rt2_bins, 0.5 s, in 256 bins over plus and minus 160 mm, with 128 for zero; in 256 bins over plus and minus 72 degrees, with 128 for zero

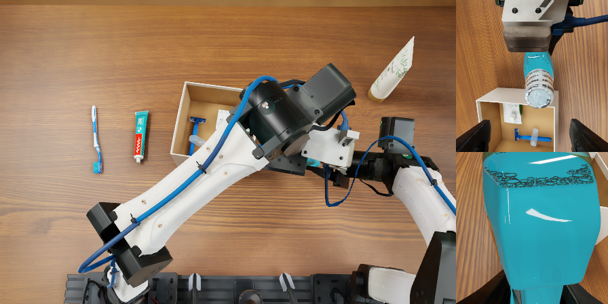R 272 -129 127, 25 85 -46, 96 -16 21, 31. L 253 -73 284, 22 -24 -95, -95 16 -26, 60. Camera 31 37 927, 30 0 -95, 1 -100 0

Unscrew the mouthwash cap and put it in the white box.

0 128 128 128 129 128 128 202 128 128 128 128 128 128 96
